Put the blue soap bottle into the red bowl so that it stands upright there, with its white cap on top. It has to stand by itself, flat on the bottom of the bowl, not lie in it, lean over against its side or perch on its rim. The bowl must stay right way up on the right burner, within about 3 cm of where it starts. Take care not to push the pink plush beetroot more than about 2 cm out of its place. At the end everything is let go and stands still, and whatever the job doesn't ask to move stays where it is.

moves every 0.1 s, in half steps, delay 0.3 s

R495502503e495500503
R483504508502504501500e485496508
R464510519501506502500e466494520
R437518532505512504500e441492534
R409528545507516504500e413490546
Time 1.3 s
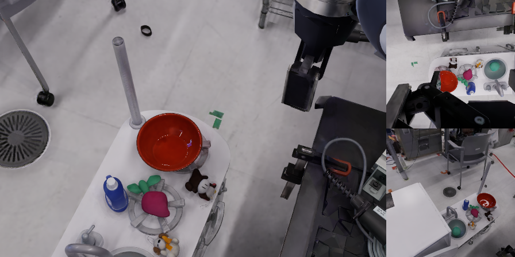C562 R537644341507600501458504409088e635549287

R384542559507520504500e386492560
R364558570509524505500e360500571
R349576581511526505500e339510578
R337596586513528506500e322526580
R329616588513530506500e310544578
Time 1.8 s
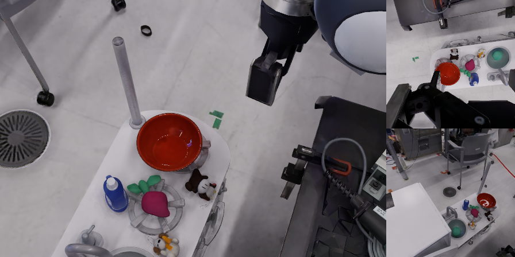C562 R525648346503600503451505413088e625549292

R323636586515532506500e303564576
R321654584517532507500e298586569
R323672578518530509500e299608561
R329690571520528510500e304630550
R339704564522526512500e315650540
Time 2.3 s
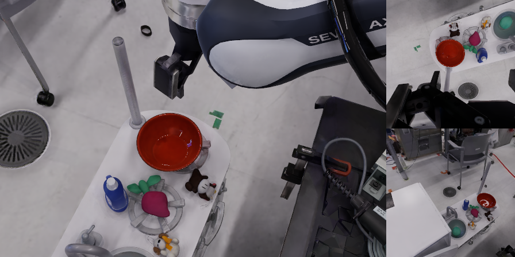C562 R498666359499600510436507424088e597554304

R353714553522524512500e328666529
R367720540521522514500e345680520
R382720530519518515500e366688511
R398718517519514515500e385692502
R415710508516510517500e408692495
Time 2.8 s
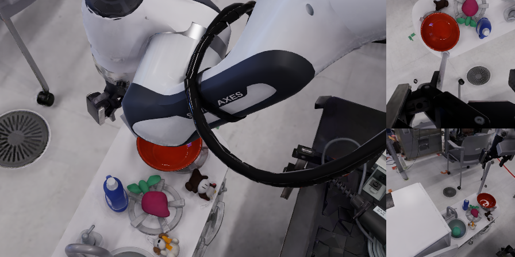C562 R471703367494598520423508437088e566575313

R430700497514508516500e428686489
R443684488512506516500e446676485
R455666483512504516500e463660484
R465642482510502515500e475642485
R473618484509500513500e485620486
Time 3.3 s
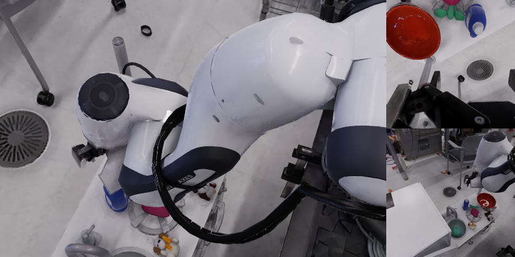C562 R458743366488595527417505444088e547606313

R480588490508500510500e492594490
R480556497506500510500e496566493
R482526505504500507500e499540496
R485508510505500505500
R487500511
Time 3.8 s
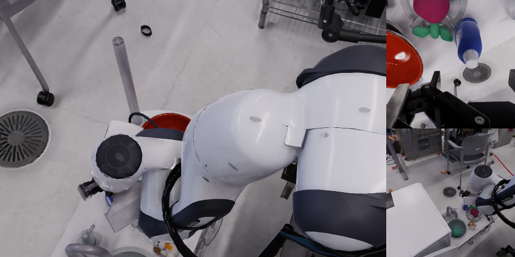C562 R456768360482594530416501445088e542628311

R490498508
R493500504
R495502503
R497504503
R498504501
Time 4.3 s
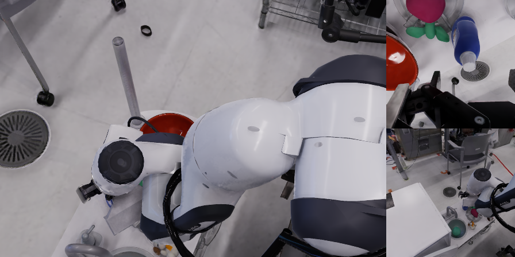C562 R454770361480593531417500445088e542632311

hold
hold
hold
hold
hold
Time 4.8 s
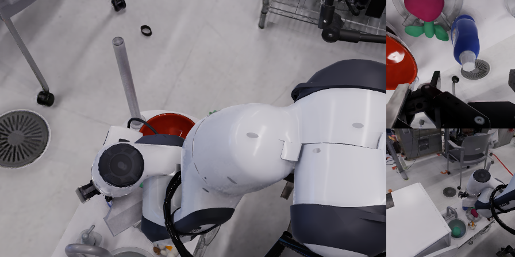C562 R454770361479592532416500445088e542633310

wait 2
R501512502
R501524504
R500548508498498499500
R499564510
R499564512500496500500
R495560509
R492552506
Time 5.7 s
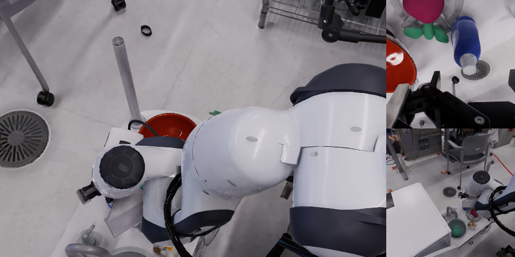C562 R454773361479592532416500445088e542636310

R490542506
R492534506
R494528507
R496520507
R498518508
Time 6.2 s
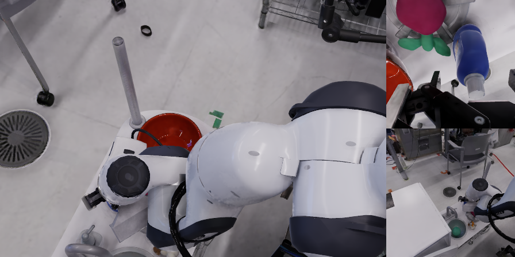C562 R454783362479592532417500444088e544645311

R498520508
R500522508
R502520507
R502514507497502495460
R502510507497502495460
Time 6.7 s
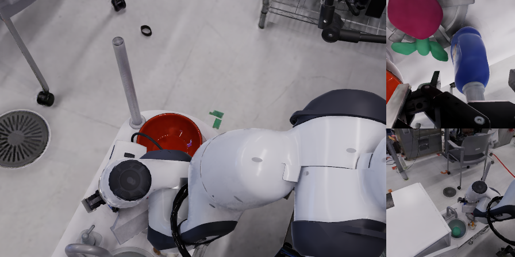C562 R453787362477592532418499443088e545651312

R502504507497502495460
R503504505497500495460
R505504504497500495460
R503504503497500495460
R504502501499500496460
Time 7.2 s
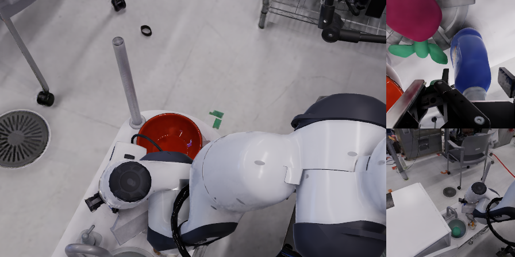C562 R453789362477592532417499444061e546654312

R504502501499498498460
R502502499501498498460
R502502499500498500460
R502502499
R502502499
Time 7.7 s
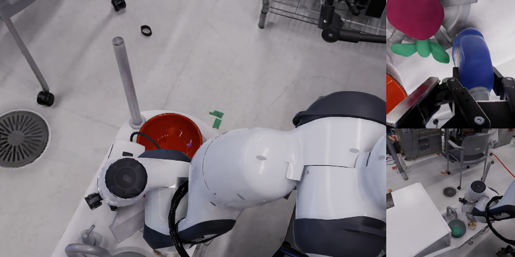C562 R453789363479593532417500444042e547654313

R502502499
R502502499
R502502499
R502502499
R502502499
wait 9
R502484499
R502466499
R502428499
R502388501
R513350514
R530326527
R533358522
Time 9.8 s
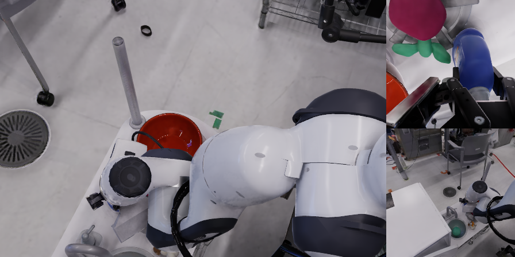C562 R454787363477592531418499443042e546650313

R556388530
R570416540
R579430553
R562444546
R560448552500502500490
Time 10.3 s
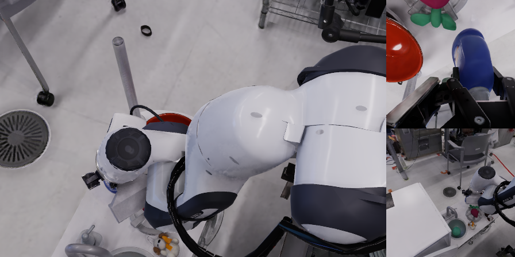C562 R456768367478592531418499443042e543630314

R560454554
R566456562
R550458551
R552466554501502502490
R553472556
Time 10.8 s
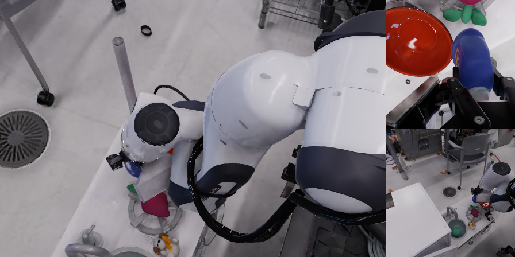C562 R468764376479593531417500444042e545622319

R560480562
R546478552
R535500545
R523518537
R516534531
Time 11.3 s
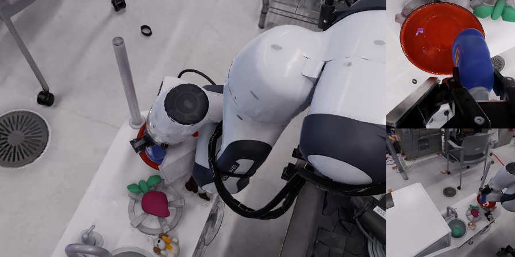C562 R479765385478593531417499444042e548621326

R509538529
R496538528502498507490
R486530527502498507490
R480524526503500505490
R477516525
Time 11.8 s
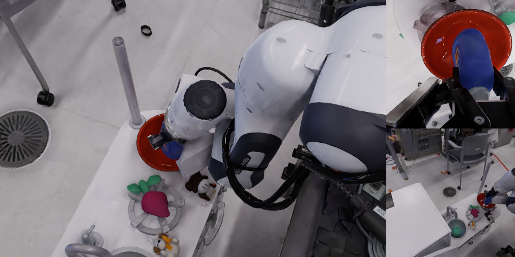C562 R487772389480593530417500444042e550624330

R475510524503500505490
R475506524
R479506525
R480506526
R481504524
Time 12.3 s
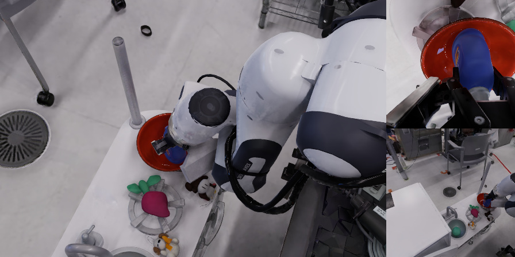C562 R488778390479593530417499444042e550631331

R479498523
R480494521
R482490522
R482490520
R482490520
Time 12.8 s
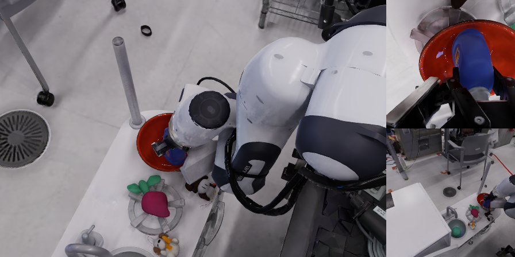C562 R488781390478593530417499444042e551634332

R482490520
R485490517
R490494512
R496496507
hold
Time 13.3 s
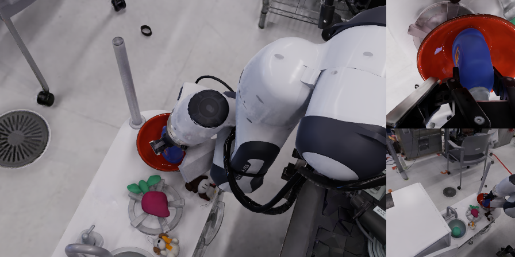C562 R486781391477592531417498444042e551635332

hold
R503502497
hold
hold
hold
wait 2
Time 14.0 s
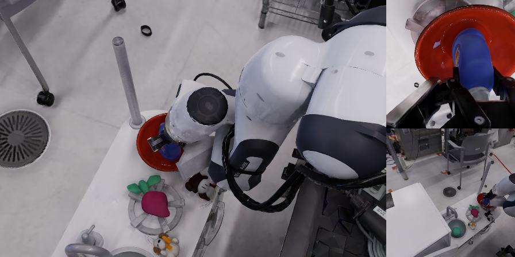C562 R485780393476592531417498444042e551635332

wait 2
R500502500
R500508500
R498510501
R498510501
R498508501500500500540
R498506501500500500540
R498506501500500500540
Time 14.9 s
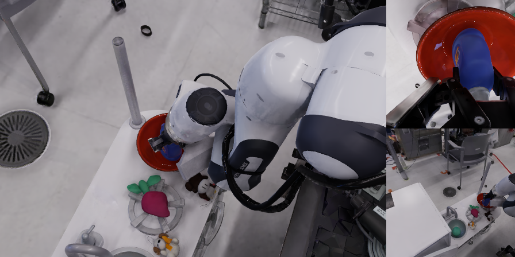C562 R485781393477592531417498444042e551635332

R498504501500500500539
R500504500500500500530
R500502500500500500521
R502502501500500500513
hold
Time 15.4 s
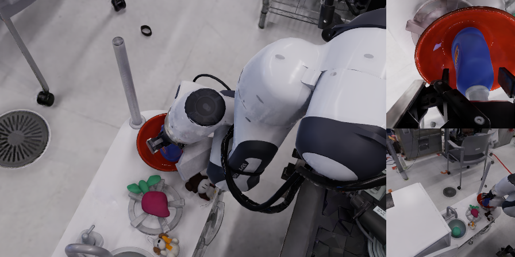C562 R485782393478592531417499444070e551636332

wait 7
R500480500
R500464500
R504430495
R509400490
R520374479
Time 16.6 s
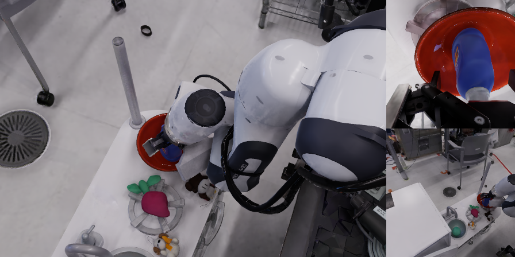C562 R485782393477592531417499444087e551636332

R530360467
R533388463
R534424466
R533456472
R530476481
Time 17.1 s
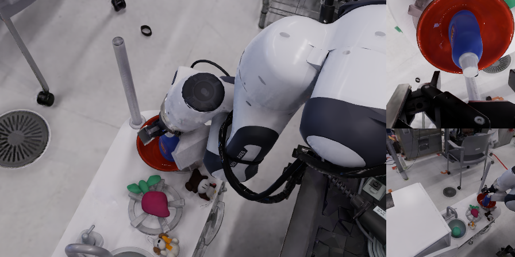C562 R483768394477592532417498444087e551625332

R525484486
R517482490
R513482491
R508486494
R504490495
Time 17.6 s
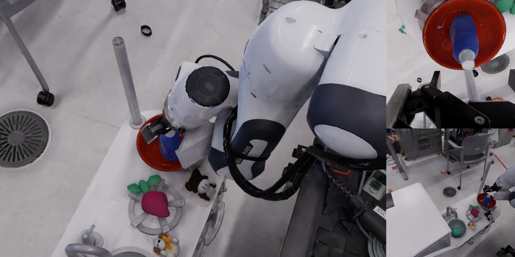C562 R486762391478592531417498445087e551617330

R501496498
hold
R498504501
R498504501
R498504501
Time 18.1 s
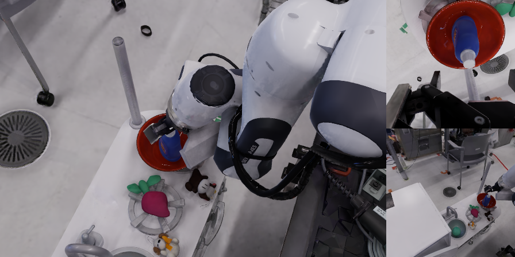C562 R488760390478592531418499443087e551614329

R498504501
R498504501
R498504501
R498504501
R498504501
R498504501
R498504501
R497504503
R497504503
R497504503
R497504503
R497502503
R497502503
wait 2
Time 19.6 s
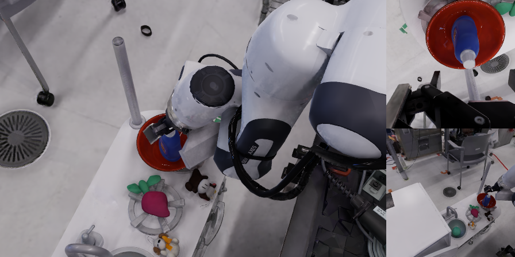C562 R487760390478592531417499444087e551614329

done
